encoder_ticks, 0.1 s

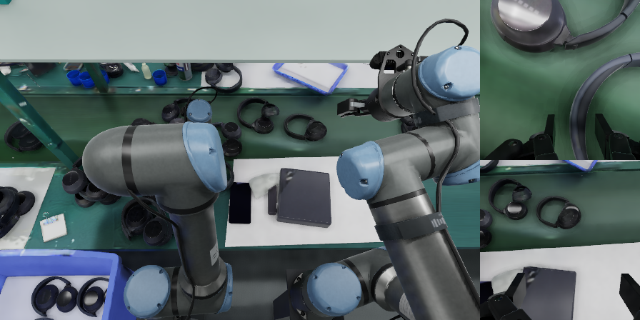R joints -73 -53 -112 -76 81 16, 371 -300 427, 51 -2 -86, -4 -100 0, 88. L joints -86 -111 -122 -18 97 -20, 574 161 30, 31 14 -94, 40 -92 0, 40. Camera -81 11 952, 52 -1 -85, -1 -100 1
1218,1448,778,1179,2969,2229,88,1066,784,663,1840,3148,1823,40

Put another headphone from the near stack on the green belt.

1218,1448,778,1179,2969,2229,88,1066,805,670,1814,3148,1823,40
